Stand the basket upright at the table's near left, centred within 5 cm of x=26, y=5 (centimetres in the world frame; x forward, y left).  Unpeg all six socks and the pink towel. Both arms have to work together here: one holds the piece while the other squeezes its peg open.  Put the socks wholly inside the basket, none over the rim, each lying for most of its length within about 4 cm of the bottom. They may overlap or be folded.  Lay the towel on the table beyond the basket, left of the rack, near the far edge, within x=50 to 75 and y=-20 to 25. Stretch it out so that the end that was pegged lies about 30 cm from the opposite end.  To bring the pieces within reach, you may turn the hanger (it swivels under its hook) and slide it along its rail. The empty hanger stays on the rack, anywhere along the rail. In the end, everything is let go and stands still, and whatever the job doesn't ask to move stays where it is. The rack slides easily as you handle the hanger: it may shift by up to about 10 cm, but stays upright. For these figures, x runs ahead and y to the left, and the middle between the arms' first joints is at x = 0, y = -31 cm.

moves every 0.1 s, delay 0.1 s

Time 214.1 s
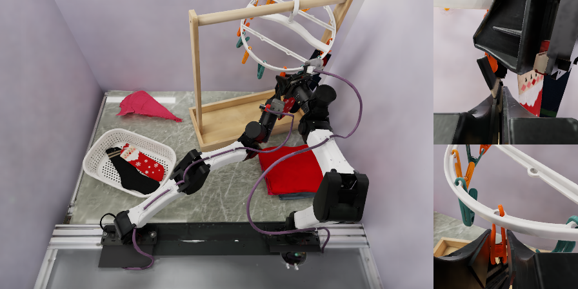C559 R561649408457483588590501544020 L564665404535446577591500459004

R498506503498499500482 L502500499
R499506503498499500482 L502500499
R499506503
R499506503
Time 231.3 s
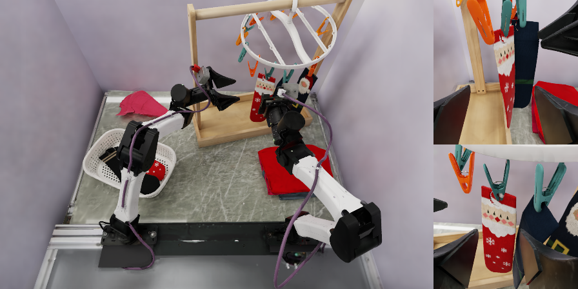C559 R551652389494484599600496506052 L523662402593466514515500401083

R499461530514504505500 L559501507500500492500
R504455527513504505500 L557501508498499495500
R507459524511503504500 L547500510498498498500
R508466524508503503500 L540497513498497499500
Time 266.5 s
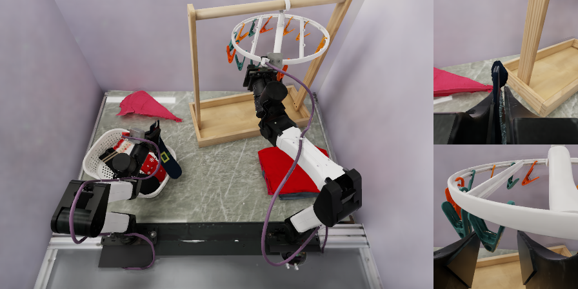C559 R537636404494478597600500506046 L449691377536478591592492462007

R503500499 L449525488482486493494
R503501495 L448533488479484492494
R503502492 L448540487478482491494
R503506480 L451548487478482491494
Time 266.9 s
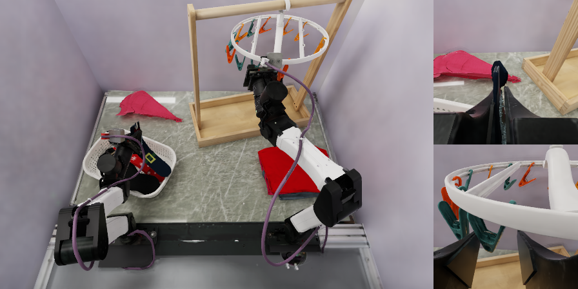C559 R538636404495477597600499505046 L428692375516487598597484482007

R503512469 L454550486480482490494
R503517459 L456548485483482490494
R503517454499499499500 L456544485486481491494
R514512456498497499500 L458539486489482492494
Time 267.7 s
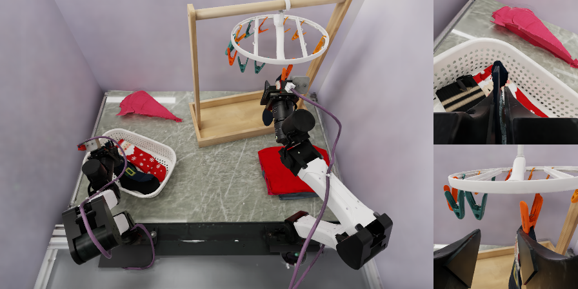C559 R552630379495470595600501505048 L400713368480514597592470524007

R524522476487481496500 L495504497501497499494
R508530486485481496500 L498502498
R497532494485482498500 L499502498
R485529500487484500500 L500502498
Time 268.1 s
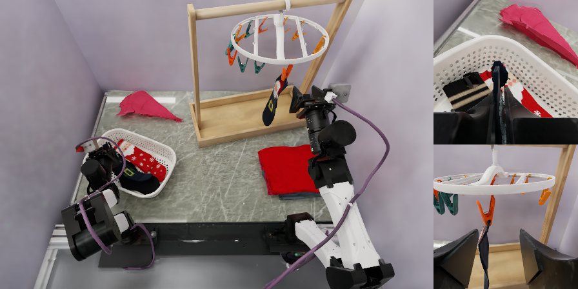C559 R567625369491469595600498508052 L398714367477515596591469527007

R483525504489487501500 L500501498
R486521505491491501500
R490517506493494502500
R493516506493496502500
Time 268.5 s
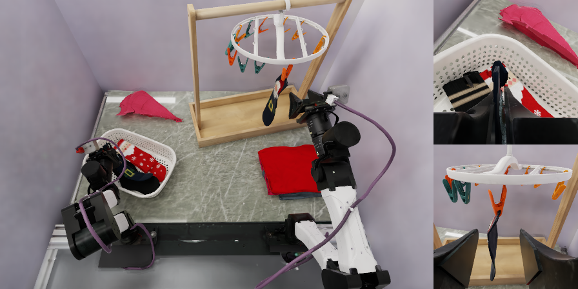C559 R565628367481474595598497519052 L399714367477515596591469527007

R494515506494497502500
R496514506494497501500
R497512506495498501500
R498509504497499500500
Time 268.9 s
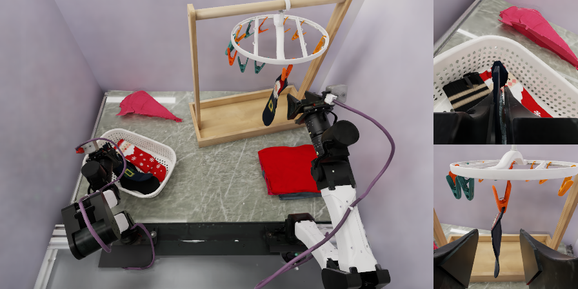C559 R564630368478477595597499523052 L399714367477514596591469527007

R499504502
hold
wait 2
L501501500499500500518
L500501500499500500518
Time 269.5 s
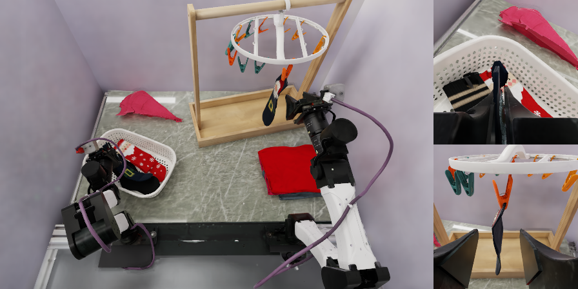C559 R563632369477480595597500523052 L399714367477514596591469527007

L501501500499500500516
hold
hold
hold
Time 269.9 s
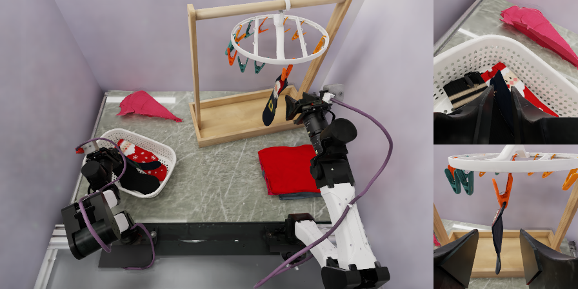C559 R563633369477480595597500523052 L398714367476515596591469528023

hold
hold
hold
L497496497499499501500
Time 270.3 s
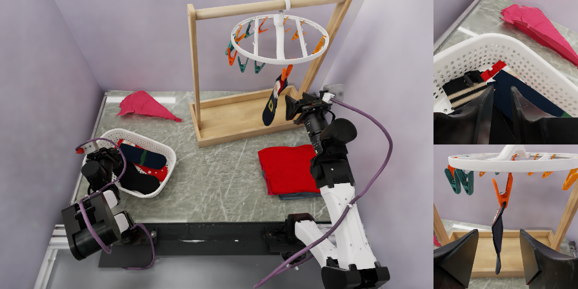C559 R563633369477480595597500523052 L398715366476515596591468528023

L493494493497497501500
L487487484493495501500
L480483478488492501500
L485476480486494503505
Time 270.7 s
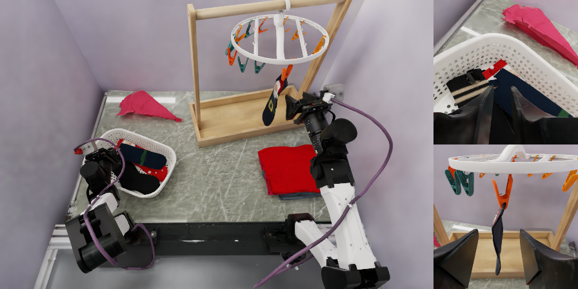C559 R563632369477479595597500523052 L397711364473516595590469531023

L496475484484497503505
L519473496484504504517
L534467506486508506513
L550459513491514508520
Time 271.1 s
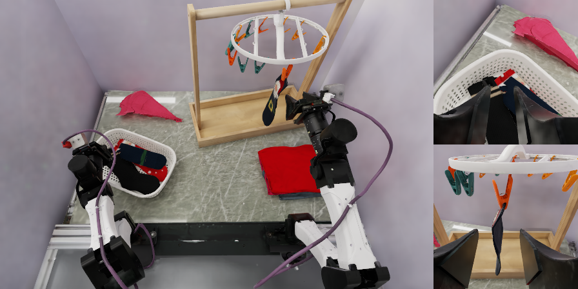C559 R563632369477479595597500523052 L396697361469519593591477535036

L554456514495515509511
L557460511500516508515
L561461511504518507507
L565463511507521506511
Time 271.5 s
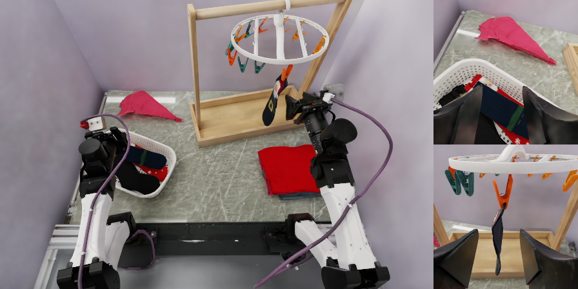C559 R563632369477479595597500523052 L417684366489520597598484515055

L568460512510522506507
L570456514513523505512
L572452517515524504507
L572449518517524504511
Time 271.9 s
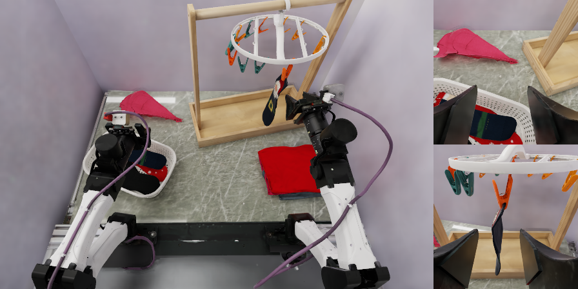C559 R563632369477479595597500523052 L440675368515514598598488487067

L573445518519525503507
L577444515520523502512
L580446513520522500507
L583448508520518499506
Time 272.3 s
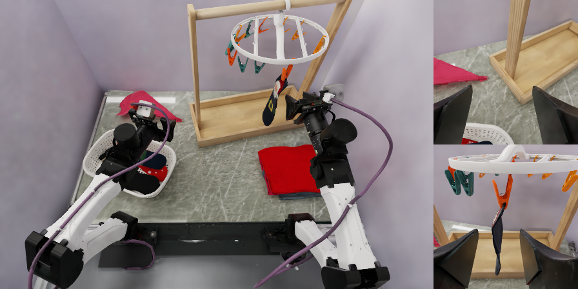C559 R563632369477479595597500523052 L459669373535508593594493466078

L582451506520513497500
L581458504519507495500
L579462504518501493500
L577464504517496492500
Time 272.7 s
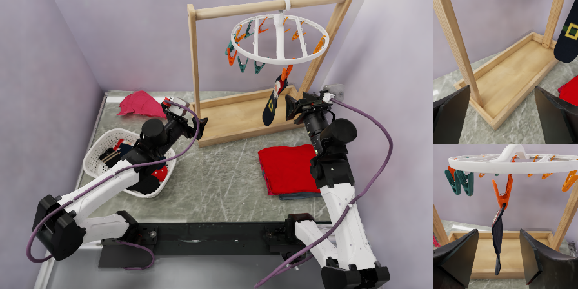C559 R563632369477479595597500523052 L488661373554497584584498446083

L576464504517494491500
L574463504517492489500
L573464503516492489500
L569467502515492489500
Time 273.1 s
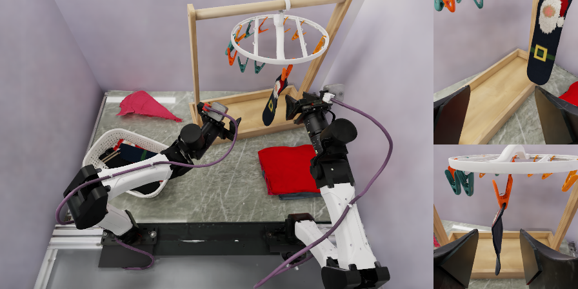C559 R563632369477479595597500523052 L516659372556487582583502444083

L565469501514492489500
L547473501511493491500
L531477501509494492500
L512481501506496494500
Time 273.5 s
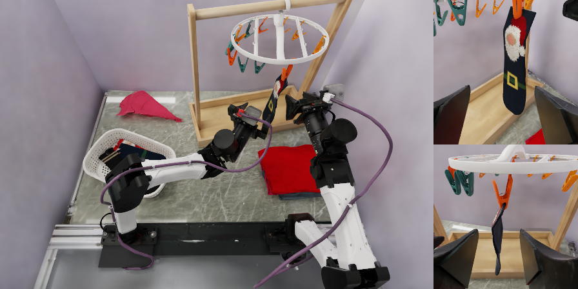C559 R563632369477479595597500523052 L541655372551474582586502448083

L503481501505497495500
L501485500504499496500
L502488499503499497500
L503490499503500498500
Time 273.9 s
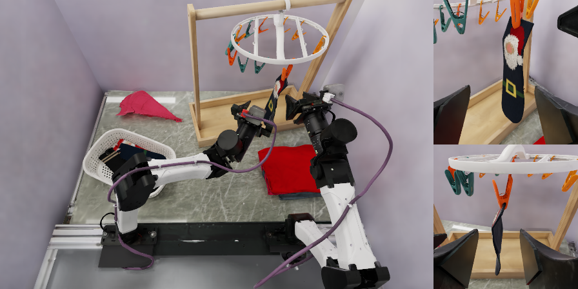C559 R563632369477479595597500523052 L542652373547470583587501451083

L504491499
L504493498
L504497498
L503501498
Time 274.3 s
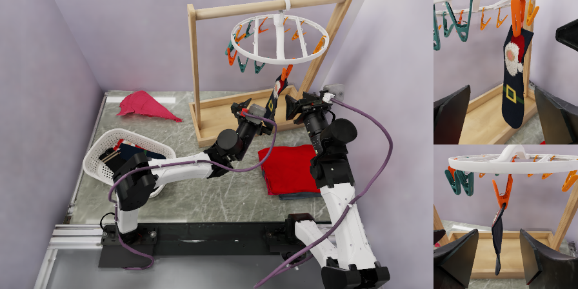C559 R563632369477479595597500523052 L542649373546467583587500451083

L502501499
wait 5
R501499507498496500500
R501499514496491499500
R501496528492481497500 L508498505502502499500
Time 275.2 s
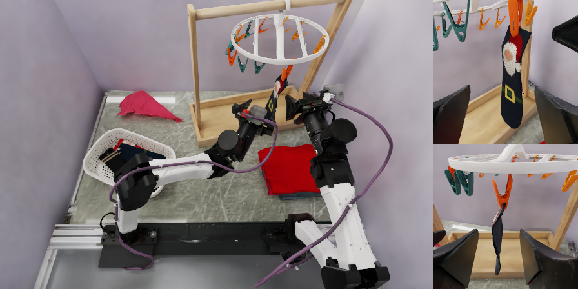C559 R563632369477479595597500523052 L542650372546467582587501451083

R497491539489472496500 L515495511505505497500
R488487538490469497500 L525493522507506496500
R478490531491469498500 L531494531508508496500
R470496519493476500500 L529494539506505497500
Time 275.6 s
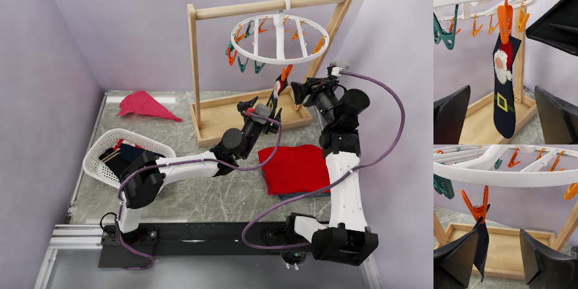C559 R569634386462492592593499538052 L548648375548463579585500448083

R469486510498484500500 L524493542504504498500
R473484508501490500500 L522494538502503499500
R475486511501494501500 L522497535500503501500
R483490511500496501500 L518504528498503502500
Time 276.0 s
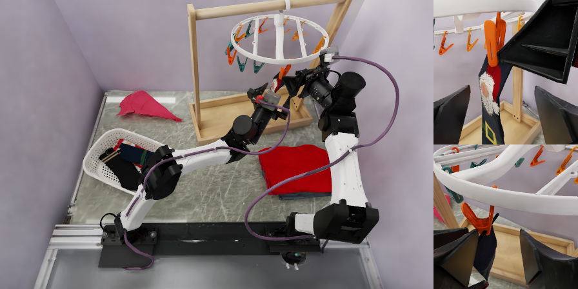C559 R562634392449496586586501551052 L557644387548455575584500446083

R488491508 L514511523497502503500
R493489504 L508514514496502504460
R495487500 L504511509497502503460
R496486499 L502509506497502502460
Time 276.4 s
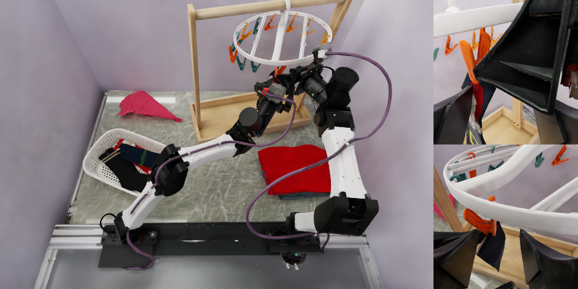C559 R559635395447497585585502553052 L561644392549456575584501446060

R496488498 L498505508498501500460
R496488498 L498505508498501500460
R497489498 L497505508498501500474
R497490498 L498505507
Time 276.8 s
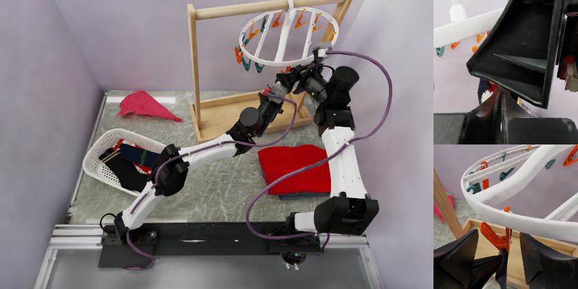C559 R559634395447497585585502553052 L561644392550456575584502445001

R498495499 L499505504
R498496500 L501504501
R498496500 L502504499
R499497500 L501503499
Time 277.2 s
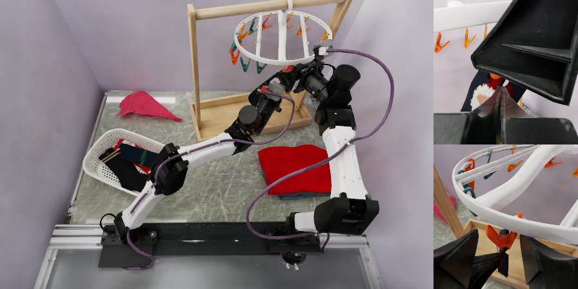C559 R558632395447497584584502553052 L560645394550457575583501445000

R499498500 L501502499
R499498500 L501502499
R499498500 L501502499
R500498500 L501502499
R500498500 L501502499
R500498501 L501502499
R500498500
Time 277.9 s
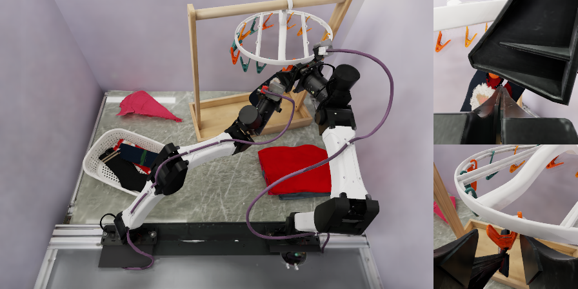C559 R558632395446497584584502554052 L561645394551458575583501444000

hold
R500498500
R500498500
L500502501
hold
